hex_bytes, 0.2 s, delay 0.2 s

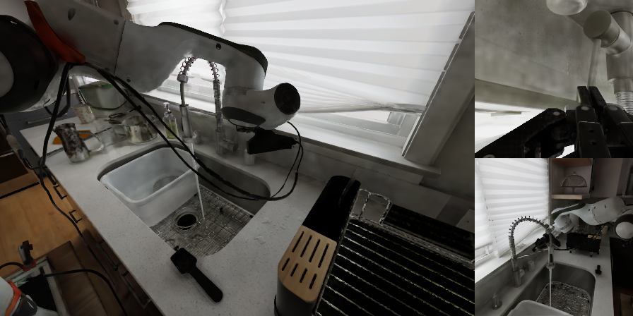R 37 307 706, -20 55 81, -97 0 -24, 0. Camera 479, -1 52 85, 100 2 0

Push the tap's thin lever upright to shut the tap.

7EF82D915800800800FF9
